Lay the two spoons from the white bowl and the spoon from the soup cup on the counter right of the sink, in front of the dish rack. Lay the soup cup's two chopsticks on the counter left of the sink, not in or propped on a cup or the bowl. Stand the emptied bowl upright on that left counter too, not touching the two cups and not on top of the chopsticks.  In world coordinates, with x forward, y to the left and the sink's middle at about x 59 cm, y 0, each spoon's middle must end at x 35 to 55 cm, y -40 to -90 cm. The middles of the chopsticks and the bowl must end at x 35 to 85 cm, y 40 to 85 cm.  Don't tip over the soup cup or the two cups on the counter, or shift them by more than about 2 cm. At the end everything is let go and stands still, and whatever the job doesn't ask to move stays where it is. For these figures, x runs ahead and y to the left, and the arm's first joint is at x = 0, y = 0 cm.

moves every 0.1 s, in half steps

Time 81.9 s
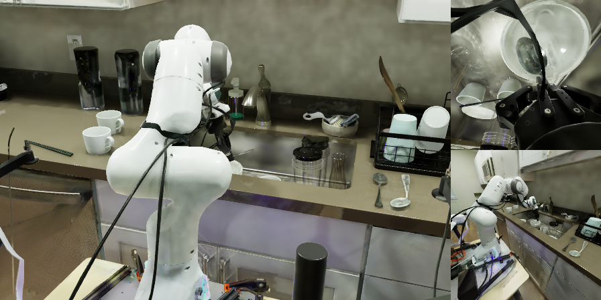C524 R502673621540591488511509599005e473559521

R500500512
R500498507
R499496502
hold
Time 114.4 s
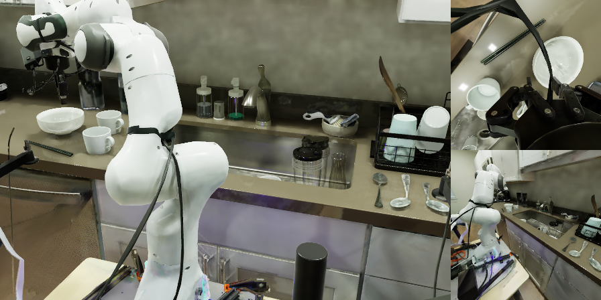C524 R357613610492598517455482587045e438548505

R502520494
R501508498
hold
R500496500
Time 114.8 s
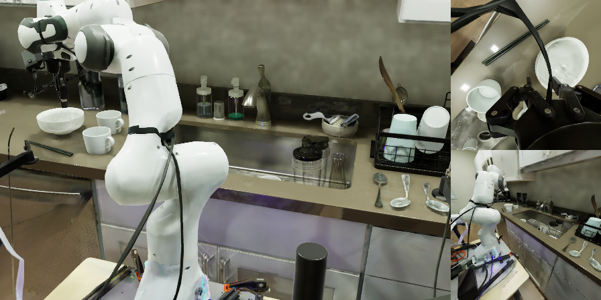C524 R357616609492599515454483587045e438549506

R500494500
R498494499
R498494499
R500496500
R500496500
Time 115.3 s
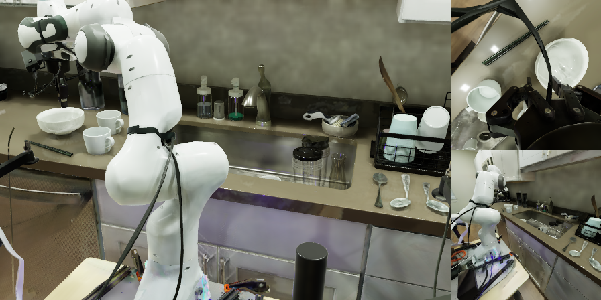C524 R357616609491599514454483587045e438549506

R502496501
hold
hold
hold
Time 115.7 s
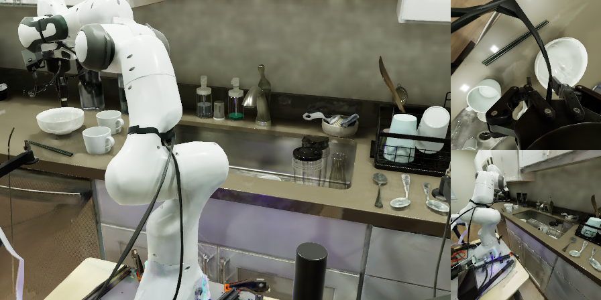C524 R357615610491599515454483587045e438549506

hold
hold
hold
hold
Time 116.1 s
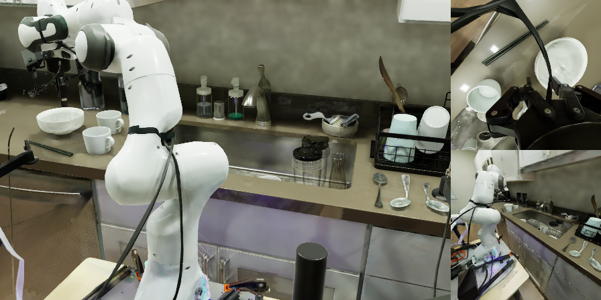C524 R357615610491599515454483587045e438549506

hold
hold
hold
hold
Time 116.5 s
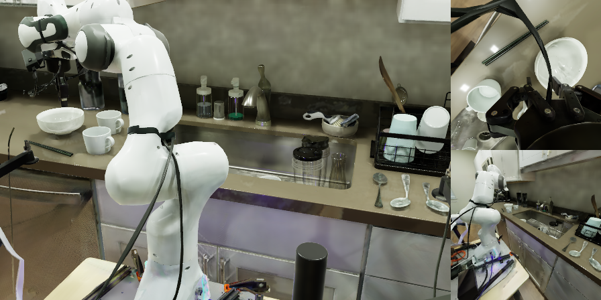C524 R357615609491599515454483587045e438549506

hold
hold
hold
hold
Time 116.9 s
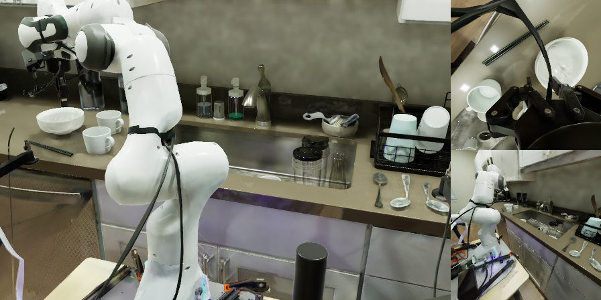C524 R357615609491599515454483587045e438549506

done
